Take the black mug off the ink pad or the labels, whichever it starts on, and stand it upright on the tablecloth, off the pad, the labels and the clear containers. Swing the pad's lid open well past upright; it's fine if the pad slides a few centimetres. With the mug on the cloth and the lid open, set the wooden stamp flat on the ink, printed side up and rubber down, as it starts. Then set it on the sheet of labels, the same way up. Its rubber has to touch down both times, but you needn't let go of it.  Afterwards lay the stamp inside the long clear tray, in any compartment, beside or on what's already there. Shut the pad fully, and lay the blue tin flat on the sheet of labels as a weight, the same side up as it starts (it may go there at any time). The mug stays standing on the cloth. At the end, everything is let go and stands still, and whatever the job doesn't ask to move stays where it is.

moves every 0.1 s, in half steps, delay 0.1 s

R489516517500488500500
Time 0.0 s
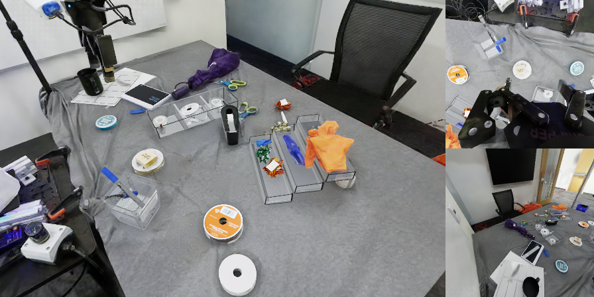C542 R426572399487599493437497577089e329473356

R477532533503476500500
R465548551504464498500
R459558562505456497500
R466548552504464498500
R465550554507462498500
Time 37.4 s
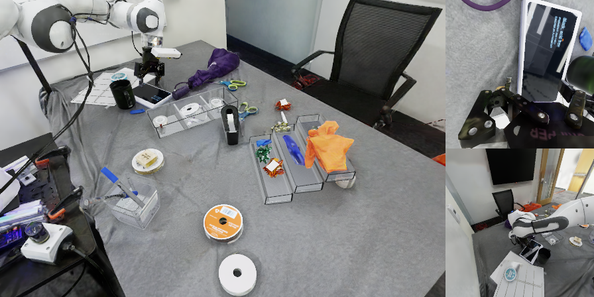C542 R411647518478593469445462426088e376550436

R497500498
R497500498
R498500496
R498500496
R498500496
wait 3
R503496500
R503496500
R503496500
hold
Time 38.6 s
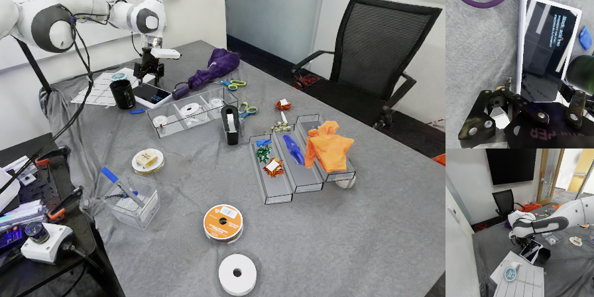C542 R410648518478592469445462426088e376550436

hold
hold
hold
R498506499
R497510498
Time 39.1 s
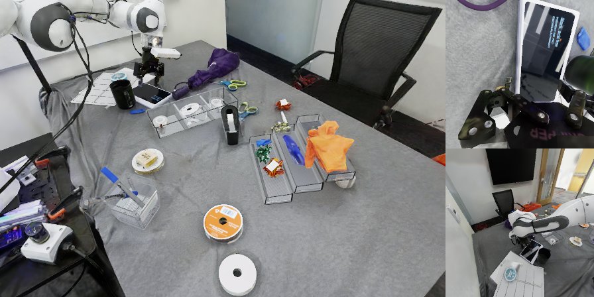C542 R410647518478592469445462426088e376549436

R494510495
R493508492
R493504492
R492500491
R492498491
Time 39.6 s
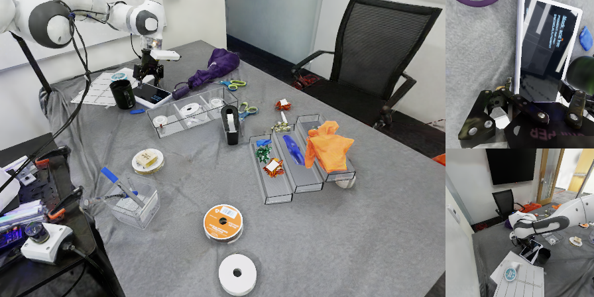C542 R409649517478592469445462426088e377546436

R492496491
R492496491
R492498491
R492498491
R491498493
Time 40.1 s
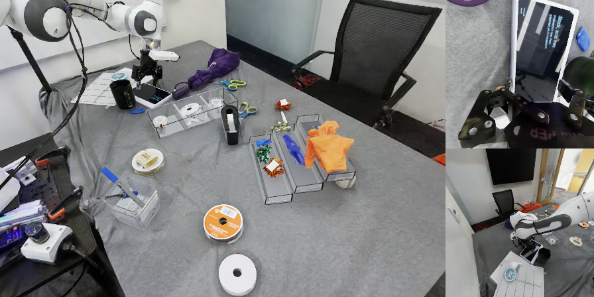C542 R408649515478592469445462426088e377542435

R491498493
R491496493
R492494494
R491492495
R492490497
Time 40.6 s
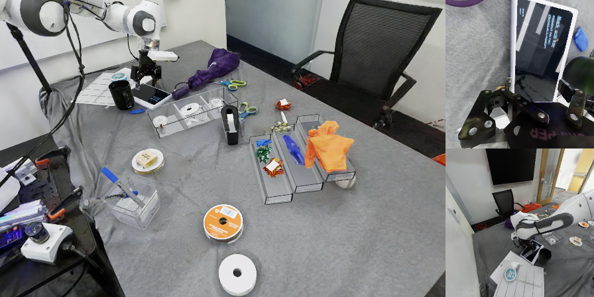C542 R408648514478593469445462426088e377539435

R492490497
R493488499
R493488499
R493488499
R493488499
